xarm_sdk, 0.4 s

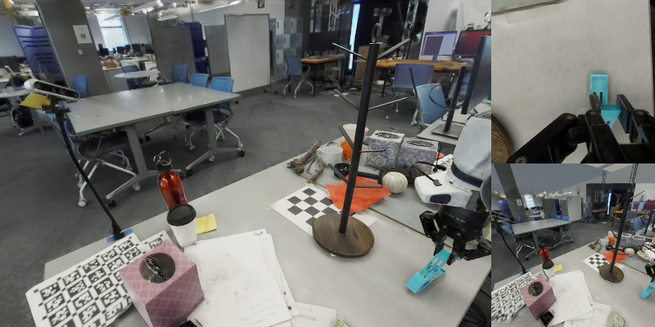R 466 -115 67, -2 -9 -100, -98 21 0, 23. Camera 441 472 539, 70 -55 -46, -64 -77 -6
arm.set_servo_cartesian([465.9, -114.7, 67.0, -179.9, -5.0, -102.1])
arm.set_gripper_position(223)

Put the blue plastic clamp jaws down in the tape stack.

arm.set_servo_cartesian([468.3, -116.1, 95.6, -179.7, -7.6, -101.8])
arm.set_gripper_position(0)
